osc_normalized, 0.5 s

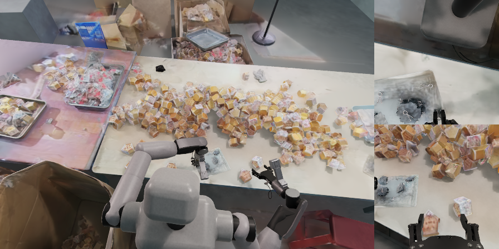R 361 -424 178, 74 32 -58, 39 -92 -1, 70. L 415 -76 14, -1 0 -100, -26 97 1, 6. Camera -116 -28 1276, 56 3 -83, 9 -100 2

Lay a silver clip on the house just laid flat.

[0.000, 0.000, 0.000, 0.000, 0.000, 0.000, -1.00, 0.099, 0.392, 0.178, 0.000, 0.000, 0.000, 1.00]
